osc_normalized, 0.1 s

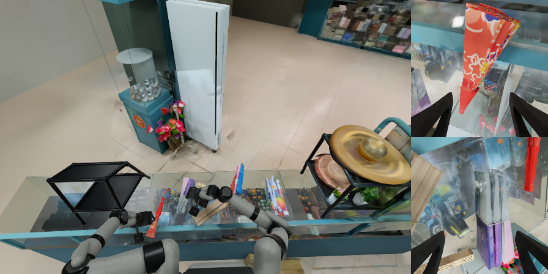R 409 93 125, 13 42 -90, 31 84 44, 78. L 336 347 58, 26 -31 -92, -3 95 -33, 63. Camera -74 32 1166, 68 -2 -73, -4 -100 -1

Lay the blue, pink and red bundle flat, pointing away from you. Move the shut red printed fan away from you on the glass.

[0.085, -0.158, 0.000, -0.068, -0.007, 0.008, -0.77, 0.015, -0.026, -0.006, 0.045, 0.009, -0.047, -0.45]
